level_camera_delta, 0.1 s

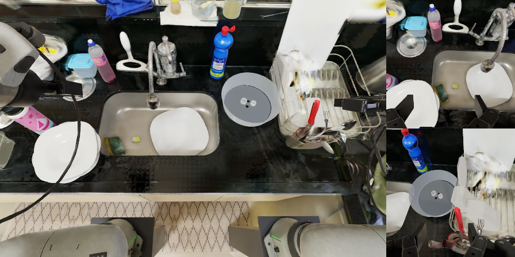R 426 442 288, -16 80 58, 98 8 17, 64. L -310 417 282, 2 88 48, 100 -4 4, 88. Camera 953, 2 91 42, 100 -2 0

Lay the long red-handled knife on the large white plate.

R519540505520480513480
